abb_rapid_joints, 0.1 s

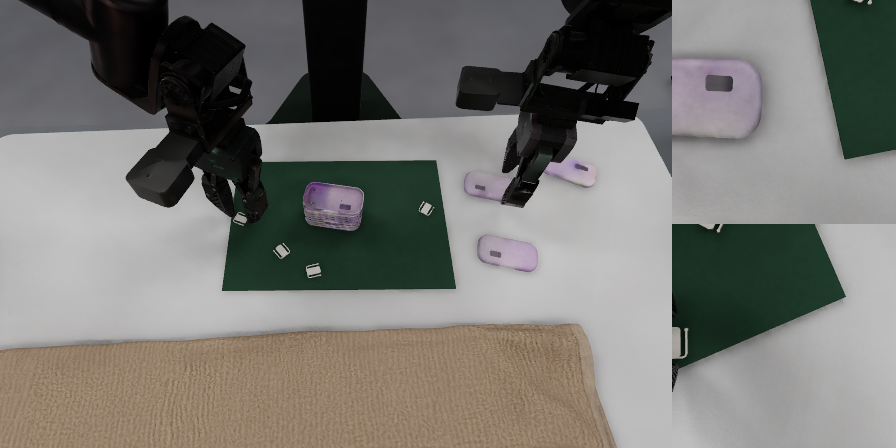R joints -73 -47 102 -108 -149 -5 -68, 406 -161 19, 13 -5 -99, -42 -91 -1, 29. L joints -76 62 -107 -118 -1 43 -56, 368 265 11, 0 0 -100, -97 26 0, 60. Camera 715 -23 559, -47 1 -88, 4 100 -1
T_ROB_R: MoveAbsJ [-73.1,-46.5,102.3,-107.9,-148.9,-5.2,-68.0], vmax, fine, tool0;
T_ROB_R: g_MoveTo 29.0;
T_ROB_L: MoveAbsJ [-76.4,61.5,-107.2,-118.1,-1.2,43.4,-56.0], vmax, fine, tool0;
T_ROB_L: g_MoveTo 59.7;

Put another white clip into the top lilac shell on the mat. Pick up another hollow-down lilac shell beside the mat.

T_ROB_R: MoveAbsJ [-72.9,-46.6,102.5,-107.9,-148.5,-5.3,-67.9], vmax, fine, tool0;
T_ROB_R: g_MoveTo 27.3;
T_ROB_L: MoveAbsJ [-76.3,61.2,-107.2,-117.9,-1.2,43.2,-55.9], vmax, fine, tool0;
T_ROB_L: g_MoveTo 58.2;
